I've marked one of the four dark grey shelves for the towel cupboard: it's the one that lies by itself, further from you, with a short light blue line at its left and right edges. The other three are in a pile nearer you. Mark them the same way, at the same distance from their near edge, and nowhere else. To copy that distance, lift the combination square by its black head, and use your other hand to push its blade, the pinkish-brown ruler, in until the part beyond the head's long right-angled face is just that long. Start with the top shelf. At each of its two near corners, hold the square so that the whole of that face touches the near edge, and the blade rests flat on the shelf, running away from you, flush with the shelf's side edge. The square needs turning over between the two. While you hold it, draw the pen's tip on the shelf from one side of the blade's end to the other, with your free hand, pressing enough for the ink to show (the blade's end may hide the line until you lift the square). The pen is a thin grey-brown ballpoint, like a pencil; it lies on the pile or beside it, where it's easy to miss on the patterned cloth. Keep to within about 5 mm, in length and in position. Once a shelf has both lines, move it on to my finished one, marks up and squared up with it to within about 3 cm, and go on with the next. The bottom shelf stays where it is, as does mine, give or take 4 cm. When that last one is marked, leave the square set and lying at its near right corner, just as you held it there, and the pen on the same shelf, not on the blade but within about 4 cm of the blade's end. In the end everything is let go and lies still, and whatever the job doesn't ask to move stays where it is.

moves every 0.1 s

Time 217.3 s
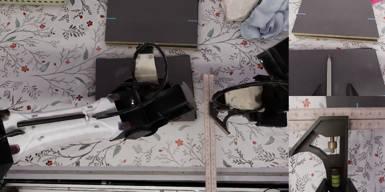C573 R553695303471595509500491600026 L499700322503570571600495500029

R517507470491497492490 L489521499503496506500
R517507470491497492490 L489519499503496506500
R515505472490498493490 L489517499503496505500
R514504473490498494490 L488517499503497506500
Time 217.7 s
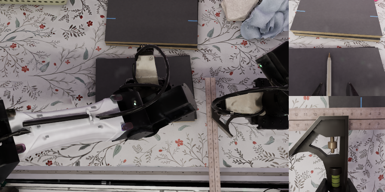C573 R554696302474596510498489599026 L499701322503570571600495501029

R513504473489499495490 L488515499503497506500
R512504473489499495490 L488514499503497506500
R512504473488499496490 L488513499503497506500
R511503472488499496490 L488513499503497506500
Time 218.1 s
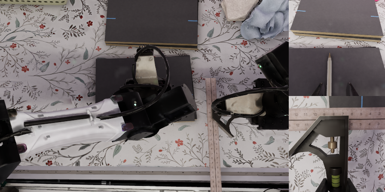C573 R555696301475596510497489599026 L498702323502569572600496502029

R511503474489499496490 L489513499502497505500
R509503476490500497490 L492509499502498504500
R507503480491500498490 L496503500
R505503485492500498490 L499498501
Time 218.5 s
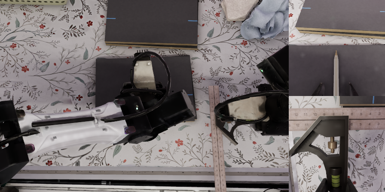C573 R557696297477597504496495600026 L496706322497568573600500504029

R504502490494500499490 L500498500
R502501495497500499490
R501501498
hold
